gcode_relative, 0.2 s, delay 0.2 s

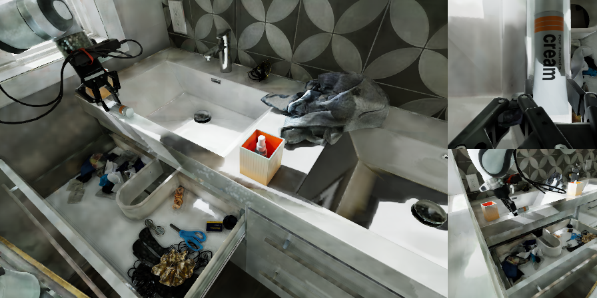R 525 153 13, -6 -34 -94, -99 17 0, 38. Camera 111 -489 444, 62 35 -71, 44 -89 -5

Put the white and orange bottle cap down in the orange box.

G91 G1 X1.2 Y-0.8 Z24.0 A2.0 B-0.3 C0.0 S0.0
